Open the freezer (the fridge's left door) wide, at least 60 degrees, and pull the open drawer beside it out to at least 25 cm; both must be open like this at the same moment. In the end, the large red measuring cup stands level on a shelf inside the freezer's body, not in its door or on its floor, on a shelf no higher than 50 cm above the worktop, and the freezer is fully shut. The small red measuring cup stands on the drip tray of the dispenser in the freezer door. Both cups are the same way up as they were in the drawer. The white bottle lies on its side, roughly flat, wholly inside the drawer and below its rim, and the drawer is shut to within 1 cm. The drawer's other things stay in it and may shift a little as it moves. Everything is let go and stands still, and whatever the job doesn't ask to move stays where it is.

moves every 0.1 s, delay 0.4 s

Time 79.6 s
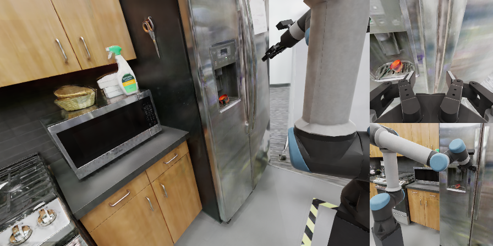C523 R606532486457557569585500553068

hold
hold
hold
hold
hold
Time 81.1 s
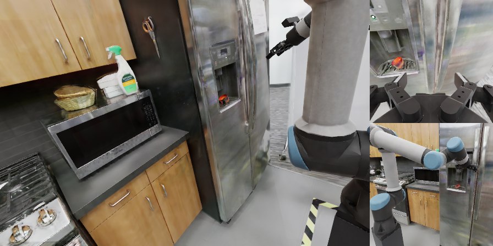C523 R608531483457557569585500553084

done
